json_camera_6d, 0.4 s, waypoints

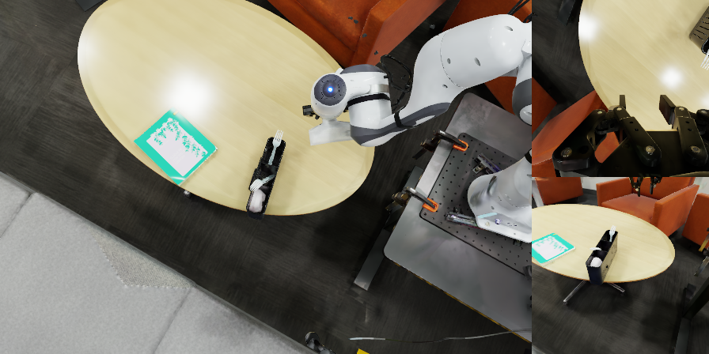R 181 -190 1311, 12 0 99, -99 11 12, 49. Camera 1487, 0 -27 -96
{"arm": {"position": [0.181, -0.190, 1.311], "rotation": [0.110, 0.994, -0.018, -0.986, 0.111, 0.123], "gripper": 0.049}}

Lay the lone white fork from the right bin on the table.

{"arm": {"position": [0.039, -0.143, 1.408], "rotation": [-0.314, 0.933, 0.178, -0.938, -0.334, 0.097], "gripper": 0.049}}
